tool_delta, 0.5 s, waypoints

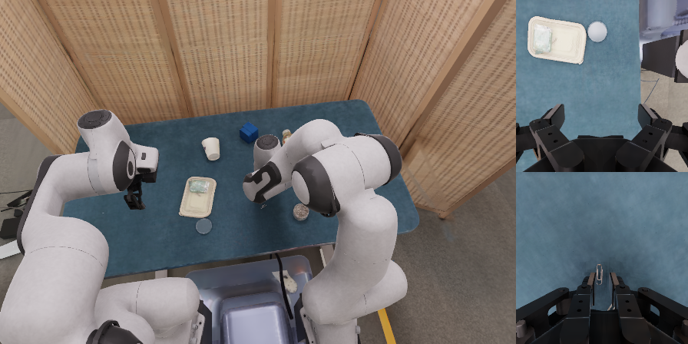R 29 1097 588, 1 100 0, 90 -1 -43, 16. L -344 820 435, 0 100 -1, 6 -1 -100, 85. Camera 1129, 0 85 53, 100 0 0

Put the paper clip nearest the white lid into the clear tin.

R501495512500500501501 L500500500
